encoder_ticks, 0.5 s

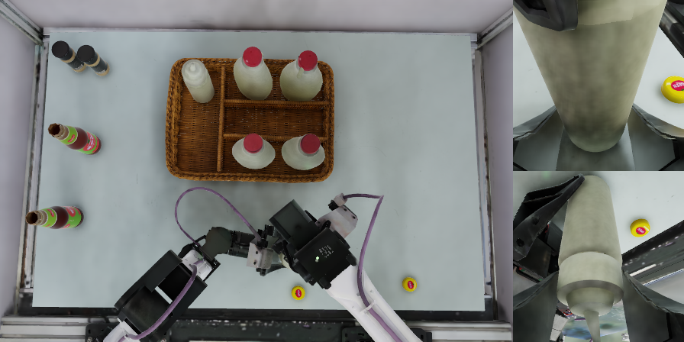R joints 41 100 88 -80 -1 82, 211 -78 141, -2 -1 -100, -67 -75 2, 55. L joints -42 130 40 83 57 5, 212 -80 26, -17 -98 -5, -99 17 0, 58. Camera 302 1 1008, 11 0 -99, 1 -100 0
2512,3181,3046,1142,2040,2983,55,1565,3530,2509,2996,2699,2106,58

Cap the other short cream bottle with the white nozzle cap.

2508,3130,3000,1142,2041,3327,55,1564,3523,2509,2980,2684,2109,40
